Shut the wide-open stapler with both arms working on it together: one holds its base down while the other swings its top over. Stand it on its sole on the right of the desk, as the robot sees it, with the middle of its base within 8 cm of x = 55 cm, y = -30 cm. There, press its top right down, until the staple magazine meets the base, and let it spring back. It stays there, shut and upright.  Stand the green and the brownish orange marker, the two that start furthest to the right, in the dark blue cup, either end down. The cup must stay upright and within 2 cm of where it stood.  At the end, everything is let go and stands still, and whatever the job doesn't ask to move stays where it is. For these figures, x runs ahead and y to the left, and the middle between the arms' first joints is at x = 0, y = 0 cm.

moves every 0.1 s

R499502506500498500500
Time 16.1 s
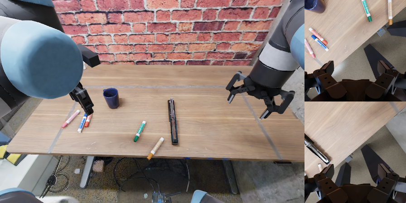C547 R571587322499600497573498432085 L444587327499600501572501431085

R497509521500494500500
R492521544500487500500
R483536569501479500500
R469555592501472500500
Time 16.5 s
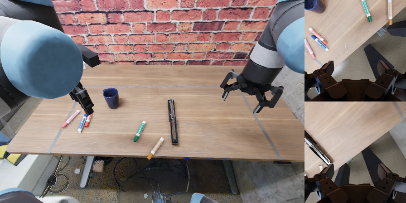C547 R569591331500600497579499439085 L444587327499600501572501431085

R452575607501466500500
R456564586501472500500
R441578587501469500500
R427590582501468501500
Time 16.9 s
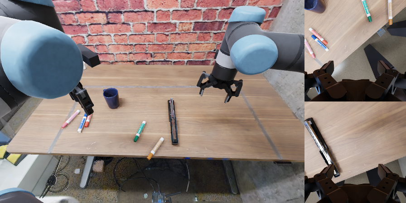C547 R560605352500600498591499458085 L444587327499600501572501431085

R439574563501474501500
R428585559501473501500
R424588550501473500500
R425586541501475500500
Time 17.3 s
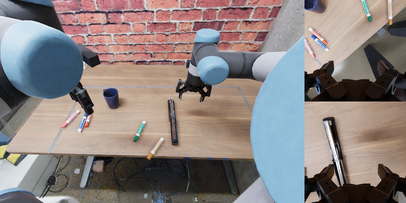C547 R542627370500600499598500482085 L444587327499600501572501431085

R436573530501479500500
R455552519500486500500
R472532510500491500500
R485518504500495500500
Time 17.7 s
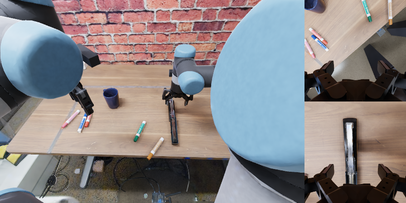C547 R530641375500600500600500496085 L444587327499600501572501431085

R493509502
R496505500
R498503500
R499502499
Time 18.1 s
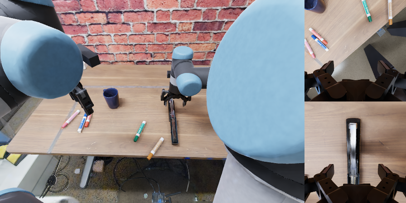C547 R528642376500600500600500498085 L444587327499600501572501431085

hold
hold
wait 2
R499505497499501500493
R498511496499501500493
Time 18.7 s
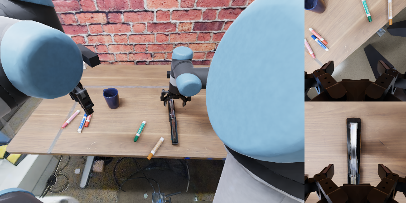C547 R528642376500600500600500498085 L444587327499600501572501431085

R498511496500501500493
R497515495500500500477
R497517495500500500482
R497515496500500500484
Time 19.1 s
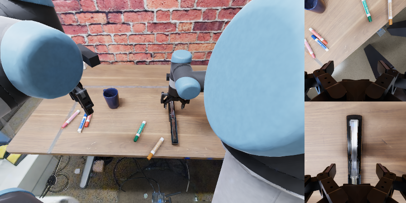C547 R527646375500600500600500498072 L444587327499600501572501431085

R497518496500500500472
R498519497500500500483
R498516497500500500488
R499516498500500500485
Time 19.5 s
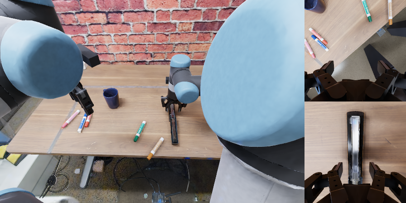C547 R527650374500600500600500498052 L444587327499600501572501431085

R499516499500500500494
R500514499
R500512499
R500508499500500500460
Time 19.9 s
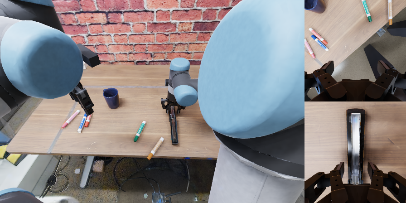C547 R527653374500600500600500498046 L444587327499600501572501431085

R500505500500500500460
R500503500500500500460
hold
R500501500500500500465
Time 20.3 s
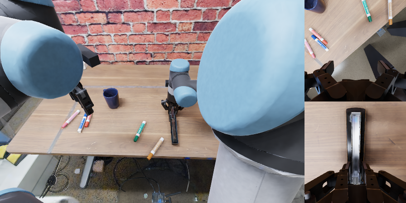C547 R527654374500600500600500498018 L444587327499600501572501431085

R500500500500500500479
R500495500500500500486
R500491499499500500486
R501480499499500500486
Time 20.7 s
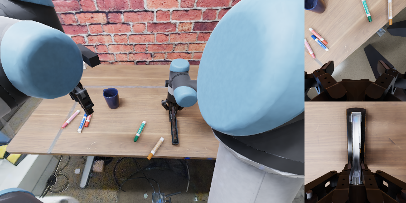C547 R527654373500600500600500498014 L444587327499600501572501431085

R503469500
R508461502
R513456503
R512464503
